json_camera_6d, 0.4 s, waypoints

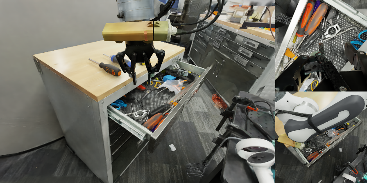R 14 -34 419, 9 85 53, -99 0 17, 38. Camera 253, 7 -81 -58
{"arm": {"position": [0.014, -0.034, 0.419], "rotation": [-0.142, 0.533, -0.834, -0.986, 0.001, 0.169], "gripper": 0.038}}

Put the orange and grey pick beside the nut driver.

{"arm": {"position": [0.042, 0.053, 0.450], "rotation": [-0.665, 0.397, -0.633, -0.740, -0.235, 0.630], "gripper": 0.038}}
